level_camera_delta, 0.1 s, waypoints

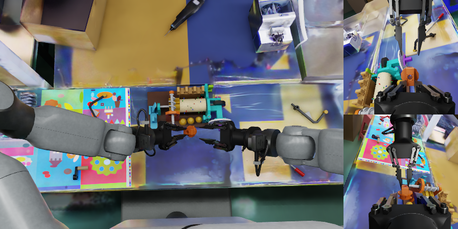R 99 949 196, -72 66 22, -2 -34 94, 36. L 46 993 210, 70 66 26, 3 34 -94, 18. Camera 1135, 0 96 26, 100 0 0

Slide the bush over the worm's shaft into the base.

R483518507498497500501 L500500500500500502482
